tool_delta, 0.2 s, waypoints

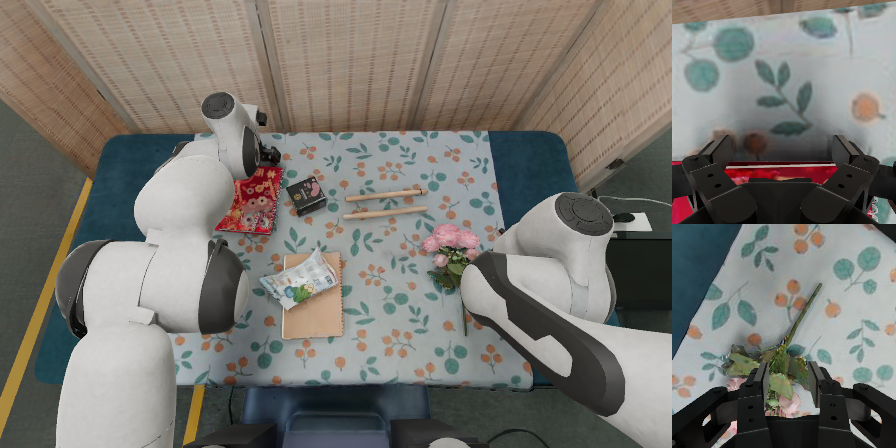R 305 725 191, 0 100 0, -85 0 -53, 34. L -238 864 589, 3 97 24, 99 0 -11, 85. Camera 878, -1 91 41, 100 1 0

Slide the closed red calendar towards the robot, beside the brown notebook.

R500500500500500500501 L476504490499494504501
